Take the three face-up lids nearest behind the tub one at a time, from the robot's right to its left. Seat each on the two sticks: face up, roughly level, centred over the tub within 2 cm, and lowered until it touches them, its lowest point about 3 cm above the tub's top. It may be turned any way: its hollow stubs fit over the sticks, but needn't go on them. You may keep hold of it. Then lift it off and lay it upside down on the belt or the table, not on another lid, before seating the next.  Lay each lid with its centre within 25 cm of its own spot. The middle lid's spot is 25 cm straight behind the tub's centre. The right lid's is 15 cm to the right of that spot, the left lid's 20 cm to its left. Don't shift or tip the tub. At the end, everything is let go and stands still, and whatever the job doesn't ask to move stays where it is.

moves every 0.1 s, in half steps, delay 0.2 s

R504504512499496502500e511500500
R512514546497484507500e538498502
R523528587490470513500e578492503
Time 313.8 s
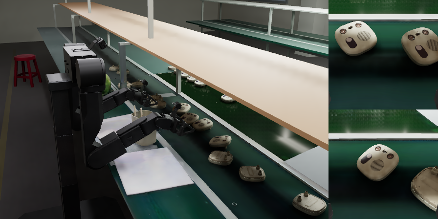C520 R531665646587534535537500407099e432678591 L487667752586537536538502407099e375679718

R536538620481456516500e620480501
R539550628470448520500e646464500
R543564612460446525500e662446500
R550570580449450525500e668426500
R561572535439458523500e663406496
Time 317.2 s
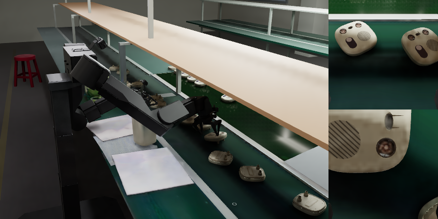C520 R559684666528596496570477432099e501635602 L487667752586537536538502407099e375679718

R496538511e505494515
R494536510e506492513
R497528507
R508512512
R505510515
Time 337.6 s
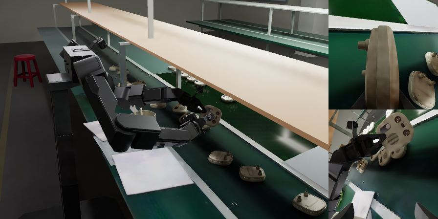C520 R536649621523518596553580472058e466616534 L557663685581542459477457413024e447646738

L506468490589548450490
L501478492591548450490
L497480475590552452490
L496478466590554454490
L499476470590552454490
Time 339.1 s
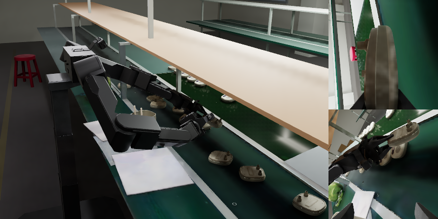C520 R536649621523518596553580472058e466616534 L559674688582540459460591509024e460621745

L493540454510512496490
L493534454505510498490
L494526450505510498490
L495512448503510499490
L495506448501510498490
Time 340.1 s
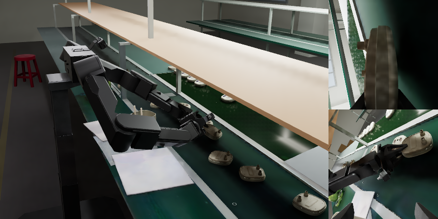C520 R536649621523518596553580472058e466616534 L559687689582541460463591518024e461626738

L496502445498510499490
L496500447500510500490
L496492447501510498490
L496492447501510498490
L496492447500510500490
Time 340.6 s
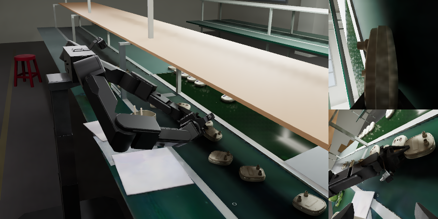C520 R536649621523518596553580472058e466616534 L559689689582541460463591518024e461627736

L496492447500510500490
L496490447500510500490
L496490451499508497490
L496492466498506499490
L496494483
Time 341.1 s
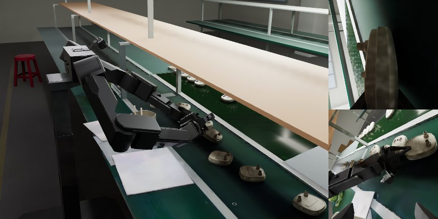C520 R536649621523518596553580472058e466616534 L559689685581541458464591519024e462628735

L500494496
L499496497
hold
hold
hold
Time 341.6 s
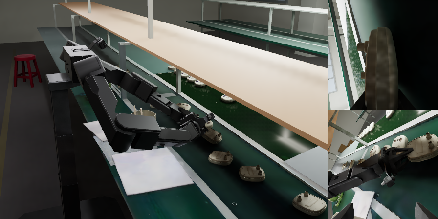C520 R536649621523518596553580472058e466616534 L558689682580541456464591519024e462628734

L500498504
L500498504
hold
L502500505
L502500505
L502500505
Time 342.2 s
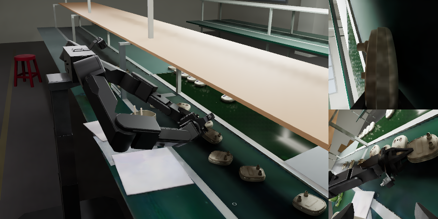C520 R536649621523518596553580472058e466616534 L558689681580541456464591519024e462628734

L502500505503498499540
L500500504501500498540
L501500503500500500540
L500502504502500501524
L500502504502498501510
L500500504
hold
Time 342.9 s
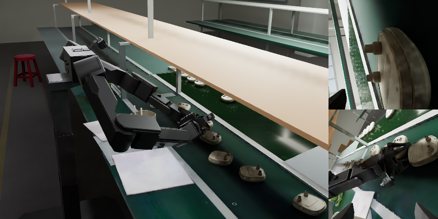C520 R536649621523518596553580472058e466616534 L558689681580541456464591519072e462627734

hold
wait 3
L494500504
L486500507
L473500515
L462498519
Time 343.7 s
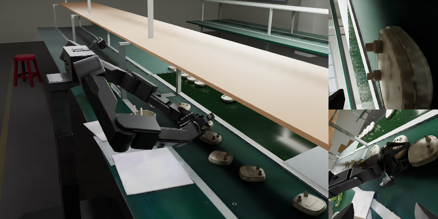C520 R536649621523518596553580472058e466616534 L557688683581541457464591519072e461627738

L462476515
L467456506
L476424495497506497500
L484408491496504499500
L488422493
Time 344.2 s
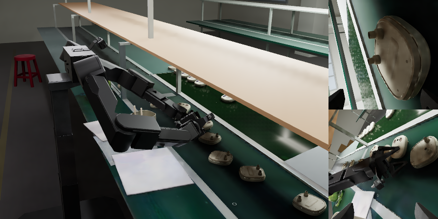C520 R536649621523518596553580472058e466616534 L550682688580542458464591521072e457624747

L491436494495502496500
L492470493472490510500
L493496495451478526500
L498504499442470531500
L493518497436468535500
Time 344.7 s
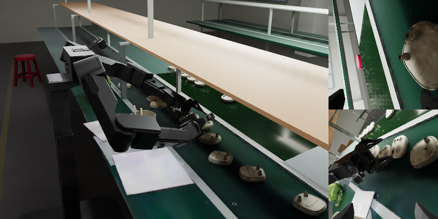C520 R536649621523518596553580472058e466616534 L549667688581539456457590502072e454620754

L494516498439470534500e469570492
L498512499442472531500e470566488
L501510498464478520528
L501514498487488510528
L497514497491484512517
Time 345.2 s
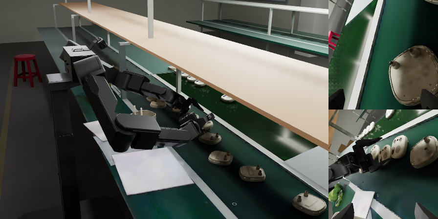C520 R536649621523518596553580472058e466616534 L548668690581541458442566453083e448630754

L496518500488476519500
L489520496487476523500
L488516491485476522500
L491510490484476519500
L491514490484474519500
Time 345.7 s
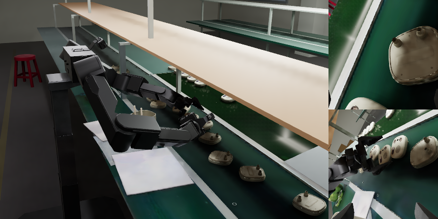C520 R536649621523518596553580472058e466616534 L548672697581552474445555437099e446634754

L489516489484474519500
L489516489484474519500
L491516490484472519500
L493516491482472519500
L491518490482472519500
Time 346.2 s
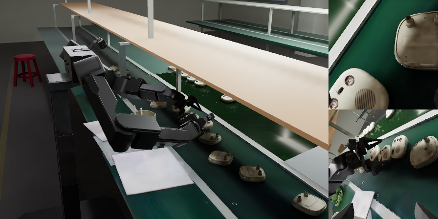C520 R536649621523518596553580472058e466616534 L547674703577564491457540419099e445638751

L491520494482472519500
L491522494482472519500
L492524499483470517500e500532461
L491528501482468519500e501532460
L490536503483466521500
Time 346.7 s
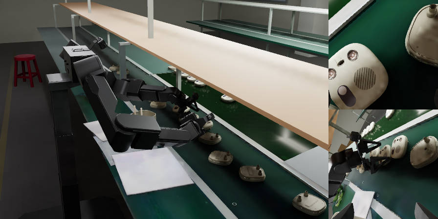C520 R536649621523518596553580472058e466616534 L545674706569573501476524406099e446641746

L491534505486468520500
L493530506484468517500
L493530508484466517500
L491534507484466517500
L492532503485468516500
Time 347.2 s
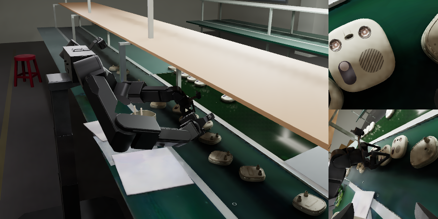C520 R536649621523518596553580472058e466616534 L544678712556582511503511401099e448644740

L493530501487472516500
L494526498488480513500
L496524499491482512500
L495520502489480511500
L498518499491480512500
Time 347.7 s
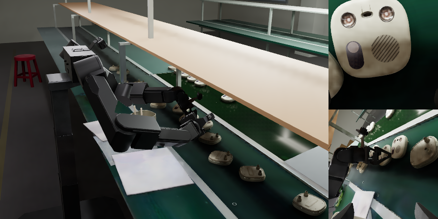C520 R536649621523518596553580472058e466616534 L542682715545588514524503403099e450645736

L501512498493484508500
L502512494493486506500
L499512491494492504500e511490494
L498512488496498505500e510490496
L501508492
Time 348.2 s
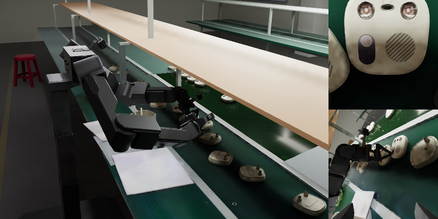C520 R536649621523518596553580472058e466616534 L541683717539591514537499407099e451644734

L500510500
L497512501
L496512499
L498510499
L499508497
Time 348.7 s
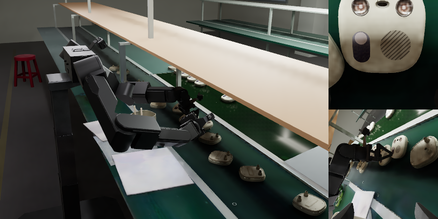C520 R536649621523518596553580472058e466616534 L541683716538591514536499407099e452643734

L498506495
L499502493
L500500494
L500498494
L500500494
L501498496
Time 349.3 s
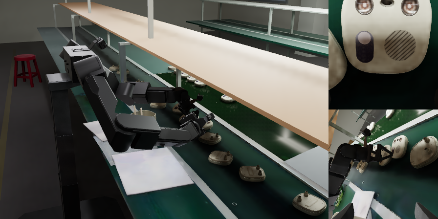C520 R536649621523518596553580472058e466616534 L541684717537592515537500407099e452643734

hold
hold
hold
L503512493
L505524487500502500500
L502540484
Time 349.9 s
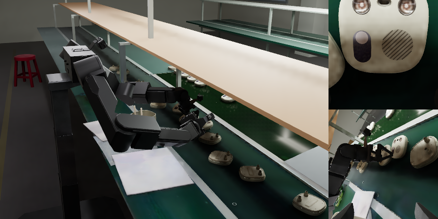C520 R536649621523518596553580472058e466616534 L542684715539591515536500407099e452643733

L497552490499502504500
L492546499
L492542503498498506500
L499534504
L498532499
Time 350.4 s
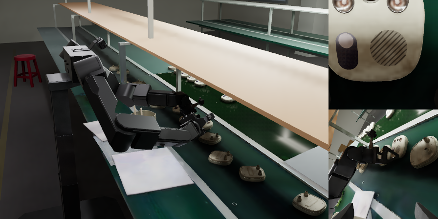C520 R536649621523518596553580472058e466616534 L544690714540591515534500406099e453644730

L499526504e508490501
L501520509e509486506
L503512520505500504500
L508500529
L507498526
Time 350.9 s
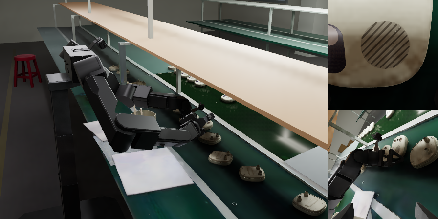C520 R536649621523518596553580472058e466616534 L544696714538592513534500406099e454644729

L501502524
L500502522
L501500518
L501500518
L500498517
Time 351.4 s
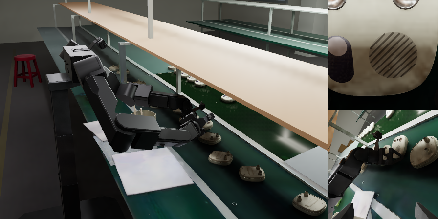C520 R536649621523518596553580472058e466616534 L545696715538592513534500406099e454643730

L500500515
L500498515
L500498515
L499500514
L497504512
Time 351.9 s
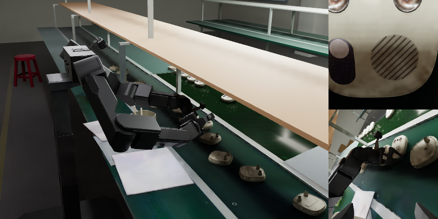C520 R536649621523518596553580472058e466616534 L545695716538592513534500406099e455642730

L496504509
L499502504
L499502504
L499502504
L499502504
L499502504
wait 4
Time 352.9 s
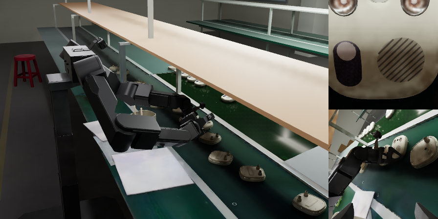C520 R536649621523518596553580472058e466616534 L545695717538592514534500406099e455642731

hold
hold
L504500500
L511500500
L514500503
L516498498
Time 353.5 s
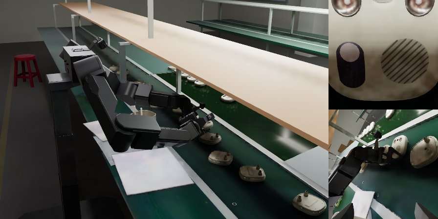C520 R536649621523518596553580472058e466616534 L545696718538592514534500406099e455641731

L516498493
Re493514501 L518496488
Re491516501 L517496485
L516494483
L513494479498500499494
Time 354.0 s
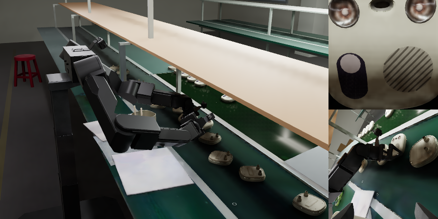C520 R536649621523518596553581473058e466617534 L548696722537592515535501406099e457639730

L511492478499500497494
L511488478497502497488
L512484477497502497488e510486497
R493498506502500501500e491516501 L509476478497502497494e510484502
R485500516e488518502 L509468482503506497488
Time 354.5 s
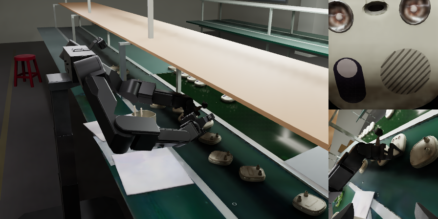C520 R536649621523518596553580472058e465618534 L549696721536592514538499407095e458637730

R465496544507498505500 L506448485501506496494
R451492564509494506500 L506426481500510494494
R454488555509492504500 L513426477503512488494
R452494556509494506500 L502426468503516486504
R448500559508496507500 L481430456503520488500
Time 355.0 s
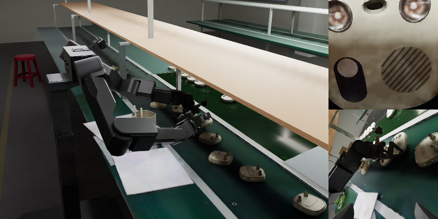C520 R531648628522516596551582475058e464621535 L547690721535593514536500407095e457636734

R439498566508492507500e491534512 L476434454501522486500
R438496568508492507500e490540513 L464446445499526487500
R444490566510494506500 L455450439500528489500
R448484561509494506500 L454448443500526489500
R448488561509494506500 L456444444501526487500
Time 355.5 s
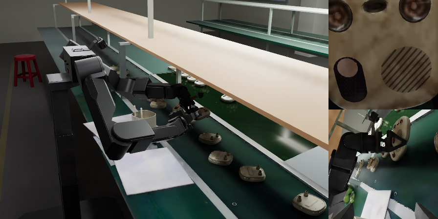C520 R520649642521513597545587479058e462628537 L538677714541591509521500402095e451637743

R444490566509492506500 L452444442501528487500
R446492565509492506500 L450450441499528487500e482492534
R457492560509494506500 L448452442499528487500e484486535
R470488559507496503500e504544532 L441452442500530489500
R476486555506496502500e506542533 L453444445498528488500
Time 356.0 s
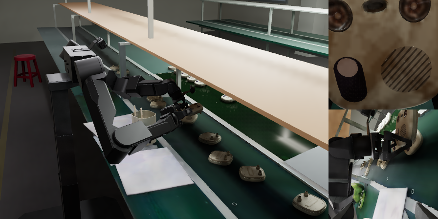C520 R511649653518511598540590483058e463634541 L528670707546588503505500400095e446638750

R484486550506496500500 L450444441497528486500
R493488545503496497500 L443450443499528487500e494478526
R499492540 L444458445498528488500e496472526
R497494529 L452460453500526489500
R500496517 L461458457497522490500
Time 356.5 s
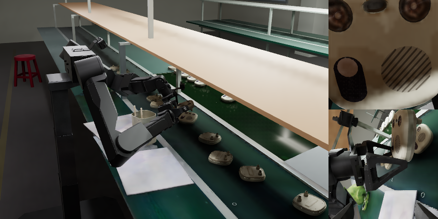C520 R509648663517509598540590485058e464641547 L516662698551586494486501401095e443635756

R499498513 L463466459497520492500
R499498514 L467472465497516492500e505472515
R499498513 L471476469499514493500e509468514
R500498511 L479474477503514493500
R501498509 L483474474497512492500
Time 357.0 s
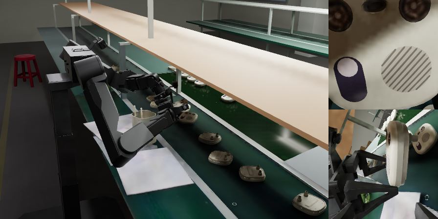C520 R509648666516508598540590486058e465643550 L509658692553584487476500403095e442631760

R500498506 L482480475498510495500
R500500506 L478482478498510495500e507474509
R500500506 L479482477498510495500e509470510
R500500504 L481476482500512494500
L488478480498508495500
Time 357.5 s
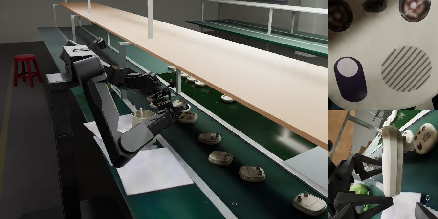C520 R509648667516508598541590486058e466643550 L506656690553583484472500404095e443628762

L488486482498506495500
L491488484500506496500
L490488483499506497500
L491488484499506497500
L493486484497506497500
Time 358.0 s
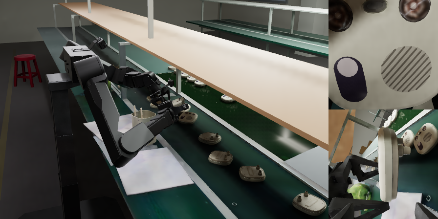C520 R509648667516508598540590486058e466643550 L505655690554583484471500404095e444626762

L494488487499504497500
L497492492
L499494493
L500498494
hold
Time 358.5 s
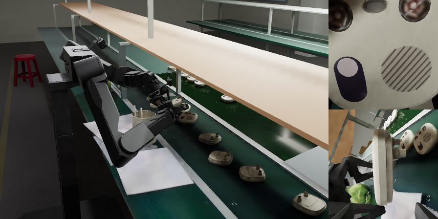C520 R509648667516508598540590486058e466644551 L504654689554582482469500405095e444626762

hold
R504498517 L501500498500502500490
R507498531503500497500
R509494547506498496500
R510502549
R510502545 Le507480505
R506500539 Le509476506
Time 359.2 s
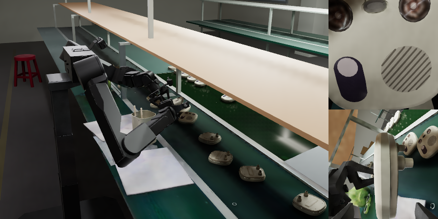C520 R511648674516506599542590488058e469647557 L504654688554582482468500405094e444625762

R503504525
R503502514
R503502503500502500460 L496504500
R502500501501502498460
R499500502500500500460
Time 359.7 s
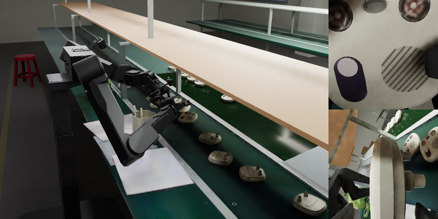C520 R512648680516506598542590488035e472650563 L505653688554582482468500405094e445623763

R500502500500500500476
R498502499500500500477
R500502500500500500477
R500502500500500500477
L499502502500500500514
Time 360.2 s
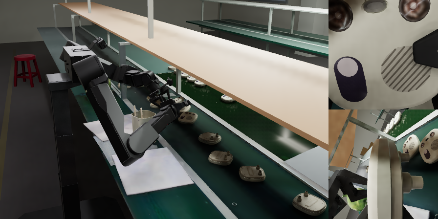C520 R512648680516506598543590488024e472650563 L505653688555582482468500405094e445623763

L499500502500500500507
L499500502500500500506
hold
R498498499
R497498501
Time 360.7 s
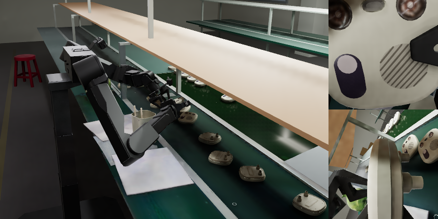C520 R512649680517506598543590487024e472650563 L504653688555582481468500405099e445622763

R497496501 L495496502
R497496501 L487492506
L471476512500498500500
L460464519e491462527
L470454537500492496500e488450534
L481452557502484494500
L497468568501476496500
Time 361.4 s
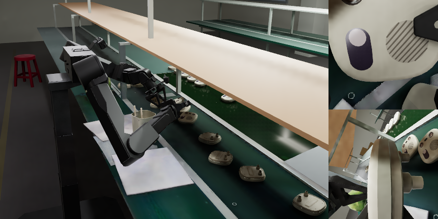C520 R512649680517506598543590487024e472650563 L498649693554582483472499404099e442619767

L507480568501474498500
L514482557501478496500
R494496498499496502490 L520488562502476494500e486470520
R491492496500494504490 L523500572501472496500e481476520
R493490495500494504490 L518508568504476500500
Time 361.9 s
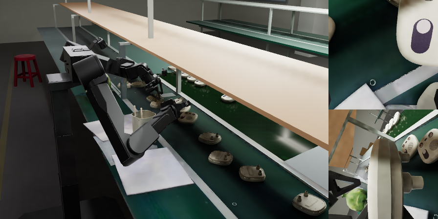C520 R512649680516507599542590487024e472650563 L498645709558582495494499400099e437613774

R487484490500488506490 L519524570502474501500
R479476487498482510490 L519534570500472500500
R485470483498484506490 L515540571499472502500
R485466479499482508490 L514548568501472503500
R478464478499478513490 L518546568502472501500
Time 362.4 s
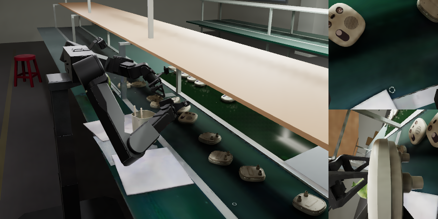C520 R507646680504508600535593492024e472649562 L501649722557582506511499401099e433612777

R487468480500484506490e500492489 L514544557501478503500
R485462479499482508490e499496493 L510536551502482501500
R472458478500474515490 L509528542500484500500
R460458477500470517490 L506520528500488500500
R461460474499472514490e495502496 L505512519502492501500
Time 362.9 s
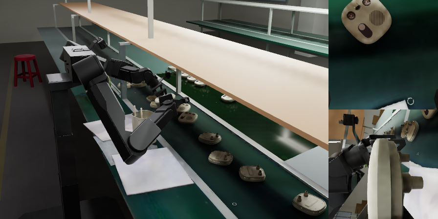C520 R499640676481508598522598497024e473646559 L503657732556582514525499403099e429617778

R455470462497474512490e478512491 L504506512
R448474464503478514490 L506504511
R451492478502484512490 L506504511
R461496478501488509490e468522498 L506504511
R463498474498486510490e464530503 L503502508
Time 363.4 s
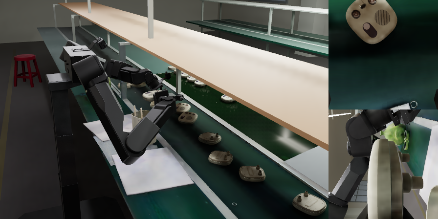C520 R486634669458505591509600499024e470647558 L503658734555582515527499404099e428618778

R464494481503490510490 L503502503
R468494487502490505490
R478500485500492504490e471526508
R484506485500494504490e464534514
R489504496
